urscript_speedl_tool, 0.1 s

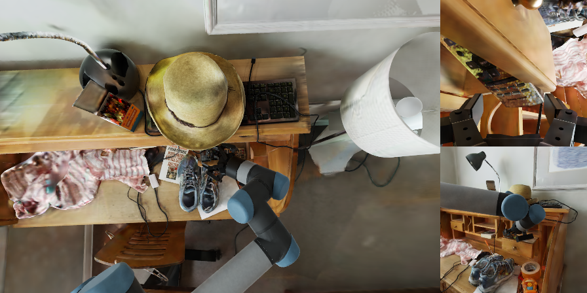R -39 806 72, -74 56 36, -45 -2 -89, 62. Camera 1063, 0 99 13, 100 0 0

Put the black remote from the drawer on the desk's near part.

speedl(in_tool([0.002, 0.000, 0.003, -0.01, 0.00, -0.05]), a=5)
rq_move(75)
